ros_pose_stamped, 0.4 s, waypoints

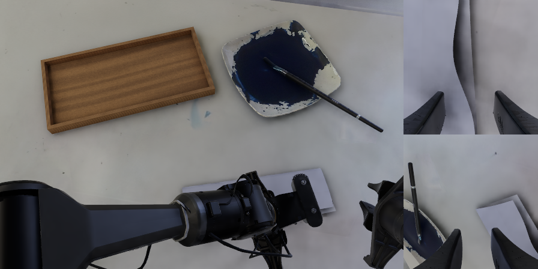R 233 -286 138, 52 3 -85, -84 21 -50, 25. L 186 -142 35, 10 -30 -95, -94 -33 0, 43. Camera 81 -29 644, 40 6 -92, 16 -99 0
right_pose: {position: {x: 0.2333, y: -0.2864, z: 0.1377}, orientation: {x: -0.607, y: 0.747, z: -0.160, w: 0.218}}
right_gripper: {position: 0.0252}
left_pose: {position: {x: 0.1865, y: -0.1421, z: 0.0348}, orientation: {x: 0.806, y: -0.570, z: 0.132, w: 0.094}}
left_gripper: {position: 0.0431}

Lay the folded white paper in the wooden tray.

right_pose: {position: {x: 0.2333, y: -0.2862, z: 0.1376}, orientation: {x: -0.606, y: 0.748, z: -0.159, w: 0.219}}
right_gripper: {position: 0.0259}
left_pose: {position: {x: 0.1882, y: -0.1449, z: 0.0112}, orientation: {x: 0.804, y: -0.571, z: 0.134, w: 0.095}}
left_gripper: {position: 0.0391}
